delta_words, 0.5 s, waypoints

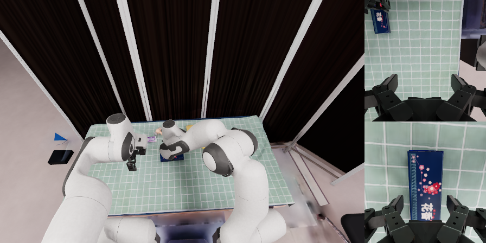R -87 1074 617, -1 100 0, 11 0 -99, 70. L -250 823 433, 1 100 -2, 3 -2 -100, 85. Camera 1125, -1 76 65, 100 2 0

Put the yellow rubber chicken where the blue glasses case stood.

R right 44 up 47 away 6 cw 6 open 1
